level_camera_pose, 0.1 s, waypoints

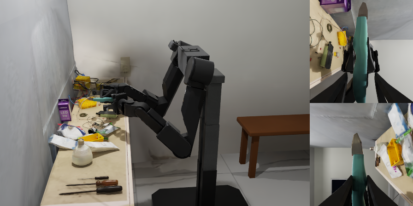R -274 613 1732, -32 0 -95, 0 100 0, 23. L -215 611 1725, -57 1 82, -1 -100 1, 45. Base. Camera 787, 0 34 94, 100 0 0
R431653683468500405500600500023 L446653681443501582499400501045 B500500500

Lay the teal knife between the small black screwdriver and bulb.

R431653683469499405498600500000 L446653681443501582500400501000
